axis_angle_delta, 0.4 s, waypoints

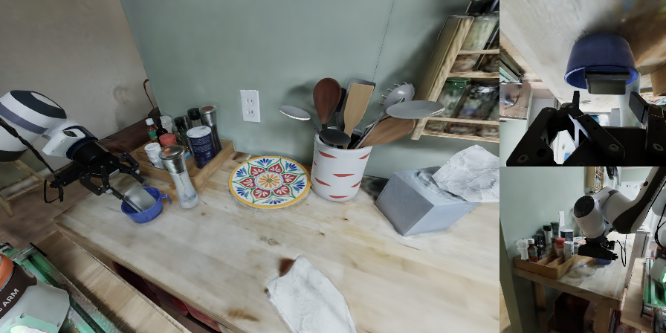R 302 39 86, 3 -78 -63, 100 5 -1, 68. Camera 104 -494 448, 68 43 -59, 48 -87 -8

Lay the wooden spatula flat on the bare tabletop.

position: 0.6 -0.1 12.0; rotation: 1.00 0.05 0.01 18.7; gripper: 6.8
